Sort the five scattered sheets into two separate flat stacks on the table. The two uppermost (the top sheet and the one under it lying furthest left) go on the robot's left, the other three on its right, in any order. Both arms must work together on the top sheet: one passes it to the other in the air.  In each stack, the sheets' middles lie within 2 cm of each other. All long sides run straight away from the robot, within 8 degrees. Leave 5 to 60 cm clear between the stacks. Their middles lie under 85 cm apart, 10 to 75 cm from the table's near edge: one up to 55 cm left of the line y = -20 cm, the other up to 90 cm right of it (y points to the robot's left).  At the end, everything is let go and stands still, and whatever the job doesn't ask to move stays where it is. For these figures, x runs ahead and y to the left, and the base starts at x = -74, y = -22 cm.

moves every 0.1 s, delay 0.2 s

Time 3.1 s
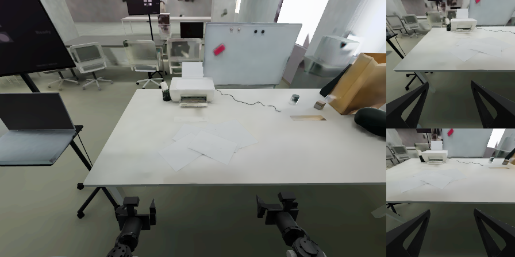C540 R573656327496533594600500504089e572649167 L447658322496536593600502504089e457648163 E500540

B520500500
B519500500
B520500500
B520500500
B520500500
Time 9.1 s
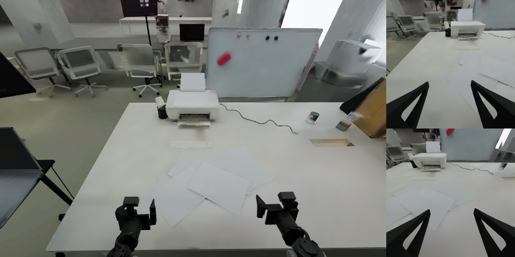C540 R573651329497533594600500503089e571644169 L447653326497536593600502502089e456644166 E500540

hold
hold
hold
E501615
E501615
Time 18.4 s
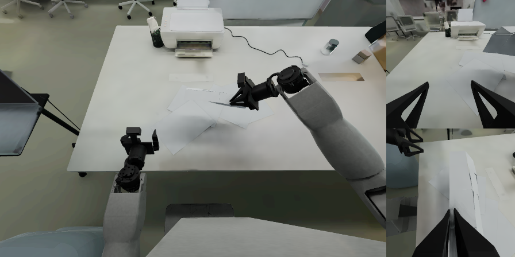C564 R542629344430570511516500599009e635617247 L453646321497536593600502503089e461637162 E500563

R550501508500502500492 L502505508498505501460
R563502512500503499492 L504512516496509502460
R562504509500503499492 L506519526493515503460
R556504508 L507519533492518504478
R544503505 L507521536492520505494
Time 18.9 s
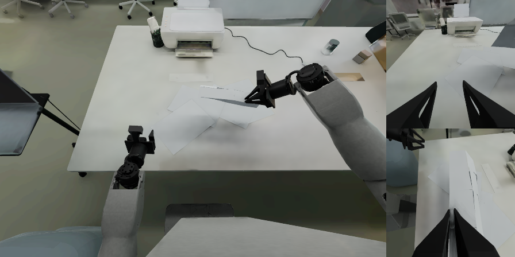C564 R563628348430570512517500599009e642613243 L455652325507541591600503491038e453638169 E500563

R536502505499502499492 L505522538492520505500
R524501503 L506524539492520505500
R516502502 L505524540492520505500
R508502502 L505526543491520505500
R503501501 L505528546491520505500e463488575
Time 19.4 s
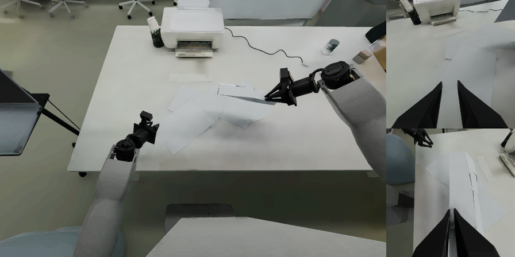C564 R579629350430571513519500598009e649608240 L461665342534556576589505456032e431640192 E500563

L505528546491520505500e470486576
L505527544492520505500e477485574
L501518536494515504500e484487558
L498515533495513504500e489487553
L498512531496511504500e493487548
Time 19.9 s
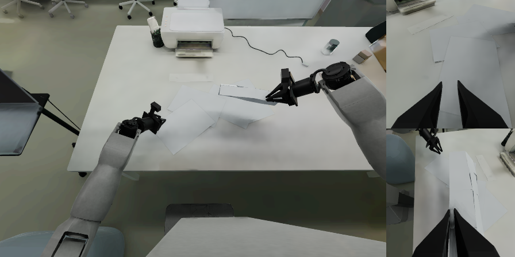C564 R580629350430571513519501598009e649608240 L466678355550566557575501434032e420637216 E500563

L498507524498507503500
L499502517499504501500
L499499507
hold
hold
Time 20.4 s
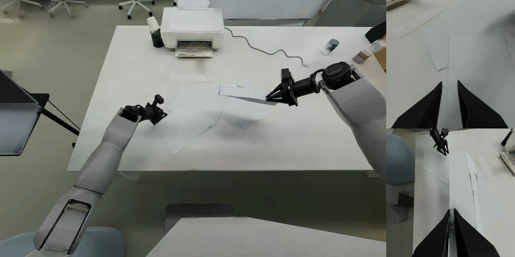C564 R580630350430571513519501598009e649608240 L466681365554569548567500425032e418633232 E500563

hold
L501503500
L501506501
L501507501
L501505501
L502505502500501500500
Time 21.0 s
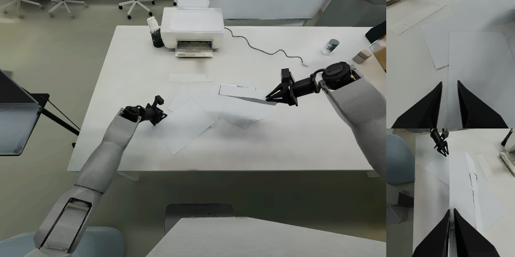C564 R580630350430571513519501598009e649608240 L465684364553570547566500425032e418633232 E500563

L502506502
L502505503
L502504503
L503505502
L503505502501501500500
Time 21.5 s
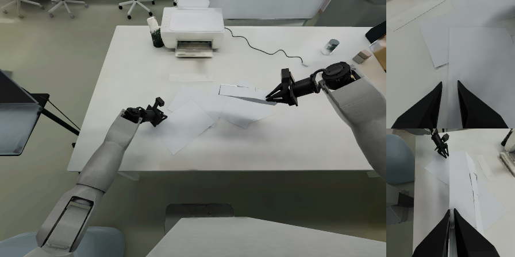C564 R580630350430571513519501598009e649608240 L465688365554570546566500425032e419633233 E500563

L502505503
L501505503
L501502503
L502501502
L502501501
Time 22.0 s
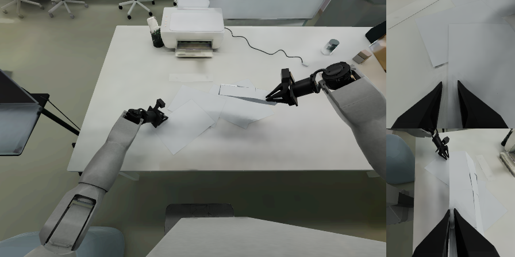C564 R580630350430571513519501598009e649608240 L466691365554570546565500424032e420634234 E500563

L502501501
L502502501
L501502502
L501502502
L501503501
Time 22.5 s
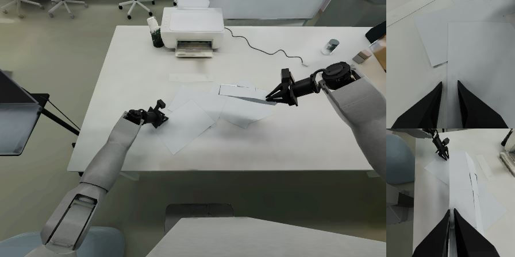C564 R580630350430571513519501598009e649608240 L466692365555570546565500424032e421634234 E500563

L500500500
hold
hold
hold
L500499501500500500468
L500499501500500500468
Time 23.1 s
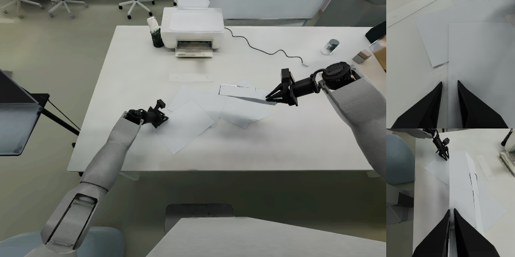C564 R580630350430571513519501598009e649608240 L466692365555570546564500424032e421634235 E500563

L501499500500500500483
L501500499500500500492
L501500500500500500492
L500499500500500500492
L500493500
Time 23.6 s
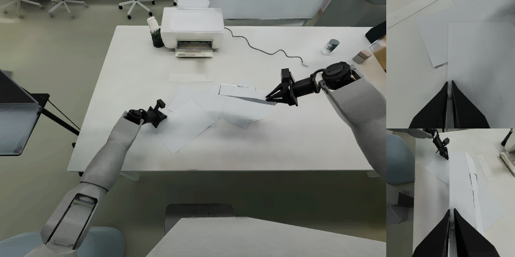C564 R580630350430571513519501598009e649608240 L466692366554570547565501424009e421634235 E500563

L501488500
L500487500
L499488500
L496493500
L495497499
L496498499
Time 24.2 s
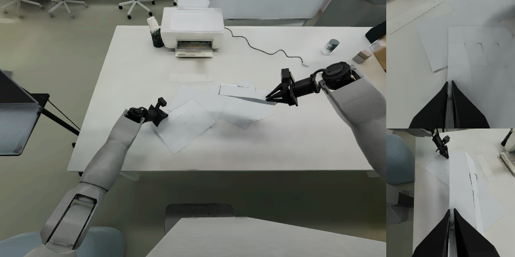C564 R580630350430571513519501598009e649608240 L467688366555570547564501424009e420634234 E500563

L497499499
L497498500
L497498500
L497498500
L498499500
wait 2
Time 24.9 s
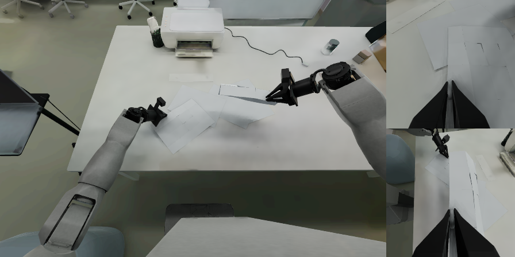C564 R580630350430571513519501598009e649608240 L466688366554570547565501424009e420633234 E500563

hold
L493499499500498500492
L486499498500495500492
L471499494500489500492
L461500491499485500492
L453502487499482500492
L451503485499481500492
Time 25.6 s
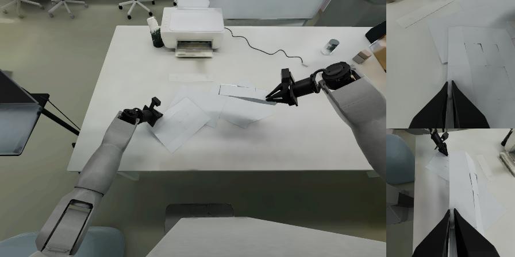C564 R580630350430571513519501598009e649608240 L456686365548569554574501433009e419634228 E500563

L452504483499480500492
L456504483499480499492
L461503484500481498492
L463504484500481499492
L464504485499481499492
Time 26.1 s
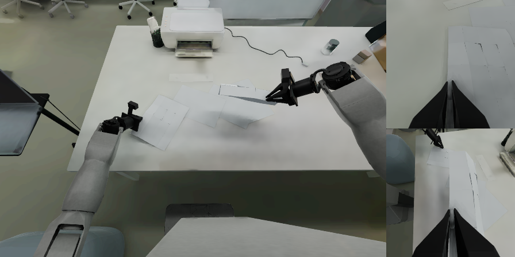C564 R580630350430571513519501598009e649608240 L428687358525570567593501464009e420637215 E500563

L467503487499481499492
L474502490500484499492
L480501492500487499492
L486504494500490499492
L489506496500492499492
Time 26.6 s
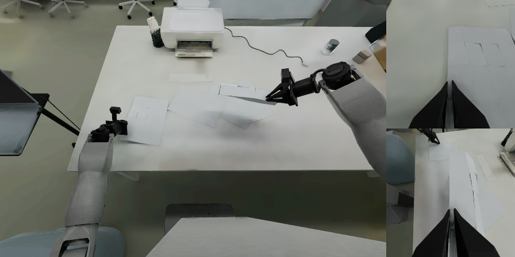C564 R580630350430571513519501598009e649608240 L410688352504570571600501494009e428640208 E500563

L496507498500496499492
L500507499
L500504500
hold
L501499501501500500516
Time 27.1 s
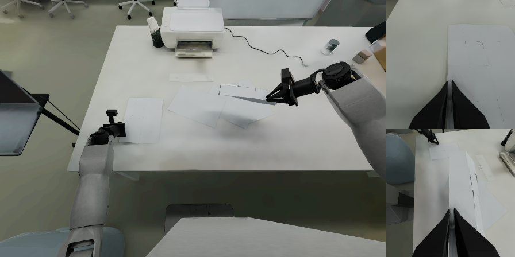C564 R580630350430571513519501598009e649608240 L407690351499571571600500501009e431642207 E500563

L501499501501500500516
L501500500500500500514
hold
hold
hold
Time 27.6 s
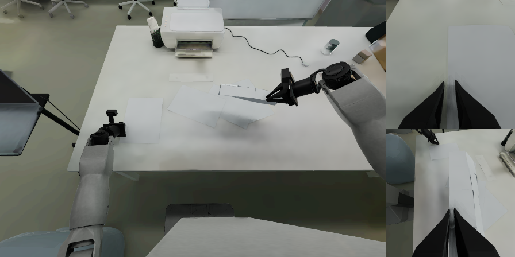C564 R580630350430571513519501598009e649608240 L407690351499570571600500501023e431642207 E500563

hold
L501493500500500500509
L501487500500500500509
L500481500500500500506
L499478501e489495497
L497480501e489495497
L496484500
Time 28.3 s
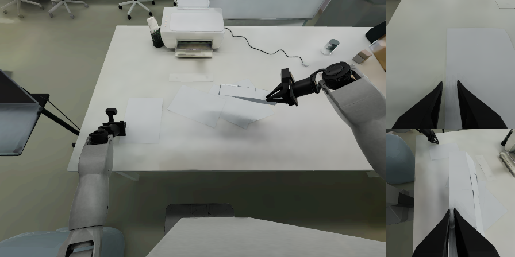C564 R580630350430571513519501598009e649608240 L408685351500570571600499501031e431641206 E500563

L498491499
L499496499
hold
hold
hold
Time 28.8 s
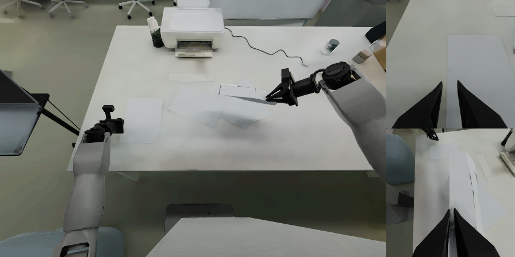C564 R580630350430571513519501598009e649608240 L408681351500570571600500501031e426639205 E500563

R495499500 L499490500501505501509
R489499500 L498481500503510502508
R482498500500498500492 L493468500505516505505
R477498499 L490459501506519507500
R472497500501497501492 L492456500506521508500
R470496501501497500492 L495456500507522507500e445464497
R468496502 L505461500506521507500e454468499
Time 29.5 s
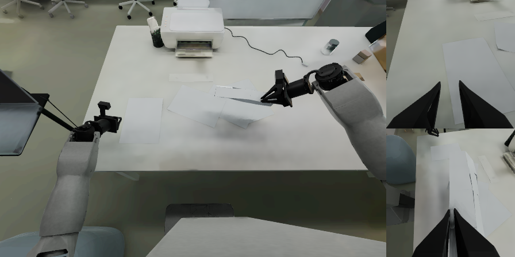C564 R573631349430570511517502599009e646610242 L407668351515565574597505475039e412632203 E500563

R465495501501497501492 L513464499505521507500e463471501
R466494500501497501492 L532466499505520506500
R467496500501497500492 L545468499505518505500
R469495501 L559471498505519504500
R471495502501497500492 L560470499506519504500
